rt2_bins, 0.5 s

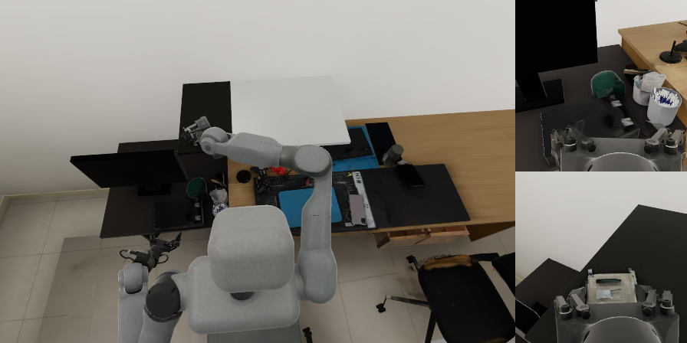R 675 191 361, 67 41 -62, 53 -85 0, 75. L 293 325 129, 78 -24 -58, -29 -96 0, 89. Camera -88 -42 1328, 48 -3 -88, -7 -100 -1

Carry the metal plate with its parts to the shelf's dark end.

0 128 127 120 128 128 128 83 128 128 128 128 128 128 0
